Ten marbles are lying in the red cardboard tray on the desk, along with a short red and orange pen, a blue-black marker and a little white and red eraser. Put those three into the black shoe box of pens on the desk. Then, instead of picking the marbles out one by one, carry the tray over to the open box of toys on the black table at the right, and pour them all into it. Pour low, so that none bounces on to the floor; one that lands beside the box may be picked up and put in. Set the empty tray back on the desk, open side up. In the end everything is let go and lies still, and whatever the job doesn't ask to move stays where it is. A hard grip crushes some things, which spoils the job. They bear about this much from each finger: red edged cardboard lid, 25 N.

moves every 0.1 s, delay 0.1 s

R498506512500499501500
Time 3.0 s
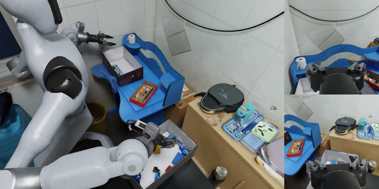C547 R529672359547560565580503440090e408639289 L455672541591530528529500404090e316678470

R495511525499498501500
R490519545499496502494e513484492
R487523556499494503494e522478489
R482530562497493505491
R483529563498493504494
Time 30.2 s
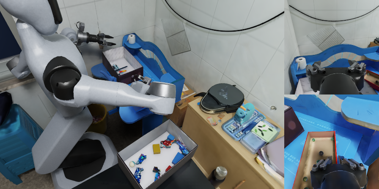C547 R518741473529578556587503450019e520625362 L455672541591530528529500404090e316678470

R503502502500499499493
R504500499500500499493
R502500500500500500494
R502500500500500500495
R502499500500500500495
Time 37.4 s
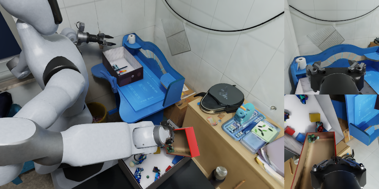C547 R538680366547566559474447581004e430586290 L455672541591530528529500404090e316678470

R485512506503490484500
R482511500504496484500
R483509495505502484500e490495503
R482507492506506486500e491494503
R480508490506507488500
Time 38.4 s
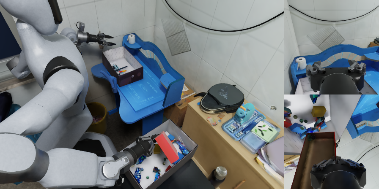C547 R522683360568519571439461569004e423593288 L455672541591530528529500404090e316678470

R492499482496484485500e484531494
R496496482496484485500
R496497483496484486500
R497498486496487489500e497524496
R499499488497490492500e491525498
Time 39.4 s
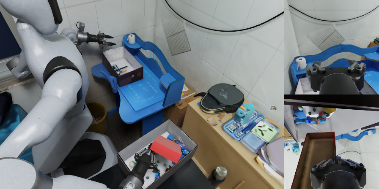C547 R517681353544509589412485545004e419608285 L455672541591530528529500404090e316678470

hold
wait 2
R502495501498501505500
R504491503496502510500
R507482507495503516500e486472507
R509478510494504521500e489464510
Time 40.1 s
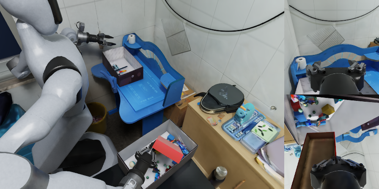C547 R519679353545520587417474549004e418602287 L455672541591530528529500404090e316678470

R510474512493505522500
R509475513492505523500
R509476509494508522500
R510477506495511521500e501462515
R510481502496514519500e500464517
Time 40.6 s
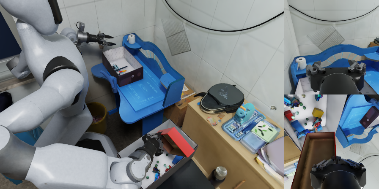C547 R525668356544548576443449565004e414585293 L455672541591530528529500404090e316678470

R511484500496516517500
R510486496498519515500
R510486495498520513500
R509490493498521512500e499465524
R509491493498522511500e503461529
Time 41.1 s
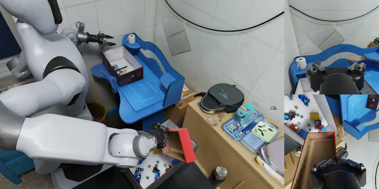C547 R531661353553562558481442579004e412572301 L455672541591530528529500404090e316678470

R508494491498523511500
R508494492499523510500
R509495493499522510500
R509496494499522511500
R510497497499521513500
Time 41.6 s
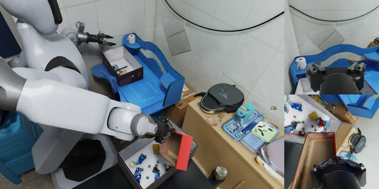C547 R536657347559575530532443576004e417554316 L455672541591530528529500404090e316678470

R510498499499520514500
R511501503501518515500
R510504506503517517500
R506511520506515519500
R503516532508513519500
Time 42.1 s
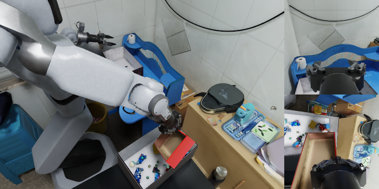C547 R539660350541589518571456555004e433543328 L455672541591530528529500404090e316678470

R493522546510511517500
R486524554510510514500
R479526559510508512500
R476526560510507511500
R475525560510507510500
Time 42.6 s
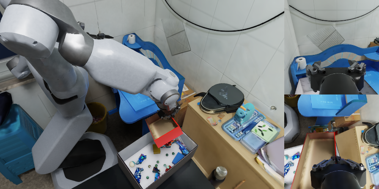C547 R532671377523593529589468532004e451543332 L455672541591530528529500404090e316678470

R475525560510507509500e529513491
R473525560509507508500e531516489
R472524560510507508500
R471524560510506508500
R471525559509506507500
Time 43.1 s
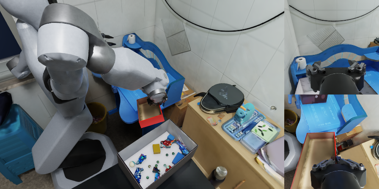C547 R521683406515589542596477513004e468551330 L455672541591530528529500404090e316678470

R472525559509506507500
R471526559509507507500e551534502
R473527558509508507500e554540507
R472526558509507508500
R475528557508508507500
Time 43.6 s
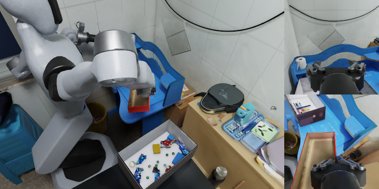C547 R509695435513583554599487496004e491566336 L455672541591530528529500404090e316678470

R478529557508509506500
R481534555508510507500e548549544
R486537554508512507500e543555546
R501543543506516506500
R512548533503519505500
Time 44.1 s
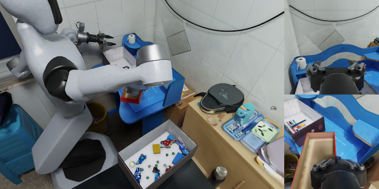C547 R503712462518577562596499473004e512588357 L455672541591530528529500404090e316678470

R525551522501519503500
R529549518500517502500
R530544516500511501500e508543520
R527537520500505501500e505537515
R519529514
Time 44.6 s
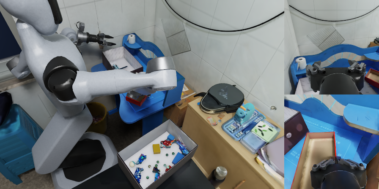C547 R515735471529578556587503451004e520608373 L455672541591530528529500404090e316678470

R512522509
R504512503
R502504501
hold
hold
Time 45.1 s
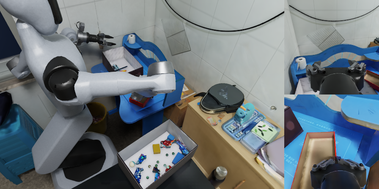C547 R518740473529578556587503451004e520614376 L455672541591530528529500404090e316678470

R501501500500500500521
R501502500500500500521
R499496498500500500517
R497490496500500500506
R496478491
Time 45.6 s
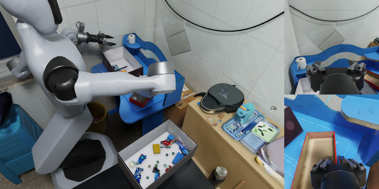C547 R518739473529577556587503451024e520612374 L455672541591530528529500404090e316678470

R494470487
R492464485500500500505
R490462484500499500505
R492469486e495482473
R494478490e496489478
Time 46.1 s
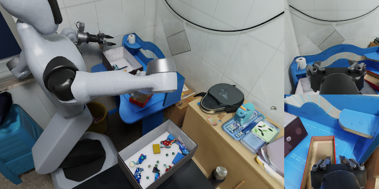C547 R515724466529577556587503451028e519603365 L455672541591530528529500404090e316678470

R497488496
R499494500
hold
hold
hold
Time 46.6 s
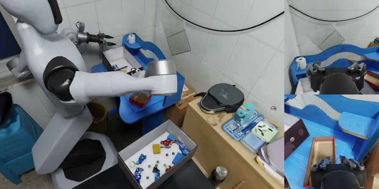C547 R514721465529577556587503451028e518601361 L455672541591530528529500404090e316678470

hold
hold
hold
hold
hold
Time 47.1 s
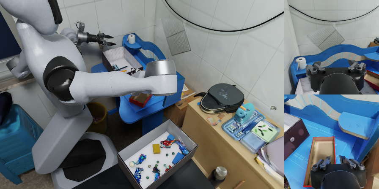C547 R514721465529577556587503451028e518601361 L455672541591530528529500404090e316678470

hold
hold
hold
hold
hold
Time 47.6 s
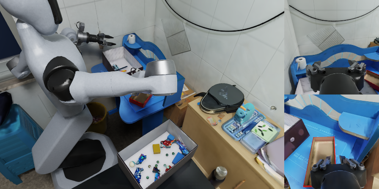C547 R514721465529577556587503451028e518601360 L455672541591530528529500404090e316678470

done
